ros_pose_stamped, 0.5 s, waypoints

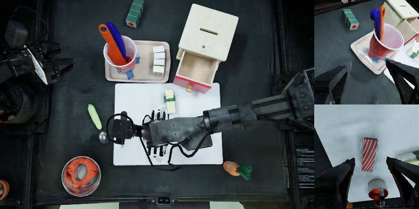R -100 15 67, 0 3 -100, 99 -12 0, 55. L 131 259 135, 47 -76 -44, -69 -63 35, 60. Camera -99 17 713, 14 0 -99, -1 -100 0
right_pose: {position: {x: -0.0998, y: 0.0147, z: 0.0675}, orientation: {x: -0.748, y: -0.664, z: -0.011, w: 0.011}}
right_gripper: {position: 0.0550}
left_pose: {position: {x: 0.1306, y: 0.2585, z: 0.1346}, orientation: {x: 0.810, y: -0.257, z: 0.399, w: 0.345}}
left_gripper: {position: 0.0604}

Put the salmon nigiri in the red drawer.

right_pose: {position: {x: -0.1011, y: 0.0115, z: 0.0264}, orientation: {x: -0.748, y: -0.663, z: -0.004, w: 0.001}}
right_gripper: {position: 0.0562}
left_pose: {position: {x: 0.1306, y: 0.2585, z: 0.1346}, orientation: {x: 0.810, y: -0.257, z: 0.399, w: 0.344}}
